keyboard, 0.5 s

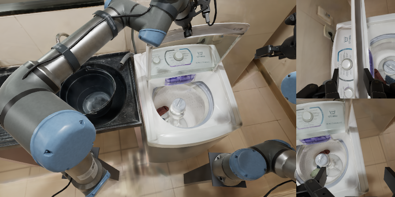R 462 490 456, 0 87 49, 100 1 -1, 88. L 175 482 617, 40 80 45, 15 43 -89, 40. Camera 925, -1 87 48, 100 1 0

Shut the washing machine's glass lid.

L> d5 f6 s30 i2 x1
